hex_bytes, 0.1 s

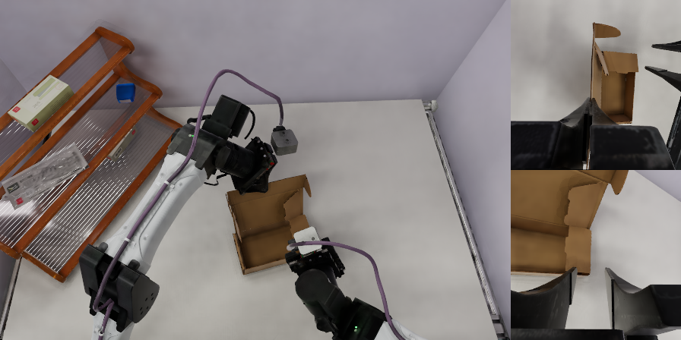R 137 804 232, -11 38 92, 89 -37 26, 42. L 29 742 347, 71 71 6, 28 -21 -94, 2. Camera 918, 1 89 46, 100 -1 0

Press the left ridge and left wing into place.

80E81882586A7D088F730800800800800800800FFF
